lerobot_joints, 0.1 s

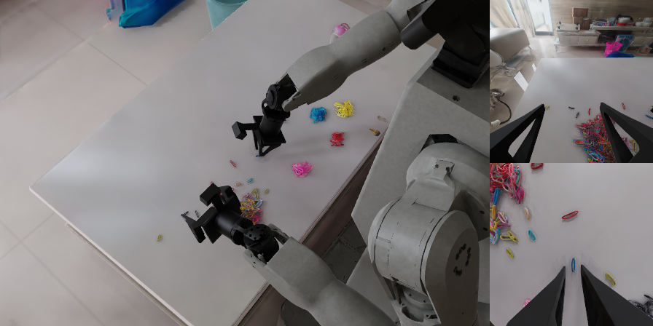R joints -61 -41 100 98 -75 -49 -7, 483 -47 28, 8 29 -95, 83 -54 -9, 23. L joints -31 4 2 -126 5 26 0, 446 237 158, 93 -2 -36, -2 -100 2, 89. Camera 21 564 1209, 34 -40 -85, -76 -65 0
{"right_j1.pos": -60.9, "right_j2.pos": -41.4, "right_j3.pos": 99.5, "right_j4.pos": 98.2, "right_j5.pos": -75.0, "right_j6.pos": -48.9, "right_j7.pos": -7.4, "right_grip.pos": 26, "left_j1.pos": -30.8, "left_j2.pos": 3.9, "left_j3.pos": 2.0, "left_j4.pos": -125.9, "left_j5.pos": 5.1, "left_j6.pos": 26.0, "left_j7.pos": 0.3, "left_grip.pos": 99}

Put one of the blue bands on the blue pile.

{"right_j1.pos": -60.3, "right_j2.pos": -40.3, "right_j3.pos": 99.9, "right_j4.pos": 97.1, "right_j5.pos": -74.7, "right_j6.pos": -48.5, "right_j7.pos": -7.7, "right_grip.pos": 27, "left_j1.pos": -30.7, "left_j2.pos": 3.8, "left_j3.pos": 1.8, "left_j4.pos": -126.0, "left_j5.pos": 5.0, "left_j6.pos": 26.2, "left_j7.pos": 0.1, "left_grip.pos": 99}
